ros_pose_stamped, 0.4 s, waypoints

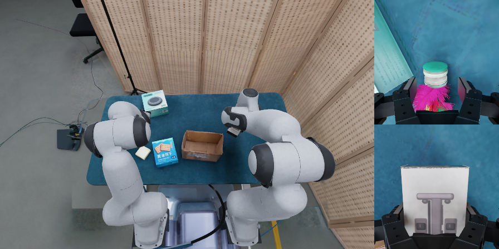R 462 -268 175, 0 -1 -100, -61 -79 1, 64. L 587 328 69, 32 -8 -94, -92 22 -33, 52. Camera -107 31 1190, 51 0 -86, -3 -100 -2
right_pose: {position: {x: 0.4620, y: -0.2676, z: 0.1746}, orientation: {x: 0.947, y: -0.320, z: 0.001, w: 0.004}}
right_gripper: {position: 0.0642}
left_pose: {position: {x: 0.5872, y: 0.3276, z: 0.0692}, orientation: {x: -0.609, y: 0.775, z: -0.134, w: 0.103}}
left_gripper: {position: 0.0521}

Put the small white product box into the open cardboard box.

right_pose: {position: {x: 0.4430, y: -0.2270, z: 0.1846}, orientation: {x: 0.963, y: -0.270, z: -0.001, w: 0.001}}
right_gripper: {position: 0.0244}
left_pose: {position: {x: 0.5911, y: 0.3255, z: 0.0652}, orientation: {x: -0.609, y: 0.774, z: -0.135, w: 0.105}}
left_gripper: {position: 0.0520}
